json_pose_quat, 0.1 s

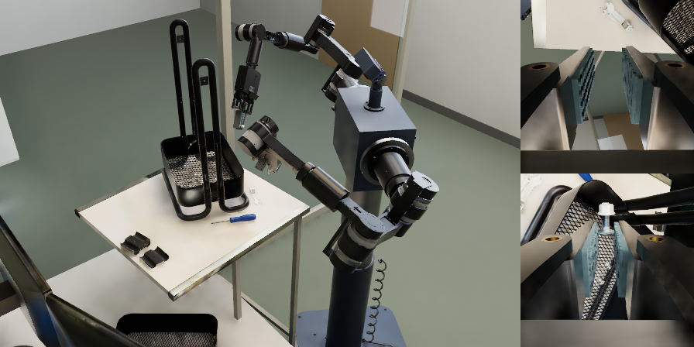R 437 -166 283, 27 57 -77, 55 56 62, 11. L 363 68 249, -5 -60 -80, 81 -49 32, 20. Camera 539 1559 1251, -9 -82 -56, -99 10 0
{"right": {"position": [0.437, -0.166, 0.283], "rotation": [0.032, 0.324, 0.884, 0.337], "gripper": 0.011}, "left": {"position": [0.363, 0.068, 0.249], "rotation": [0.272, 0.845, 0.427, -0.169], "gripper": 0.020}}

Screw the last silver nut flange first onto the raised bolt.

{"right": {"position": [0.488, -0.157, 0.232], "rotation": [0.069, 0.289, 0.911, 0.287], "gripper": 0.000}, "left": {"position": [0.362, 0.067, 0.246], "rotation": [0.270, 0.846, 0.428, -0.169], "gripper": 0.021}}
